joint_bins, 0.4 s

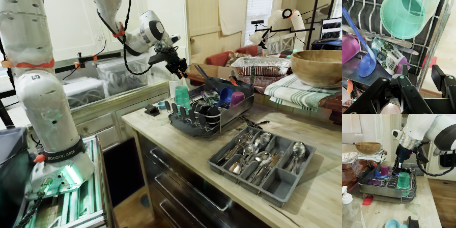R joints 16 8 9 -125 -36 149 29, 583 246 230, 42 -10 -90, -36 89 -27, 36. Camera 172 -647 495, 30 84 -44, 92 -38 -10

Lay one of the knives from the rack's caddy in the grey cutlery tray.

155 144 110 143 7 132 226 101
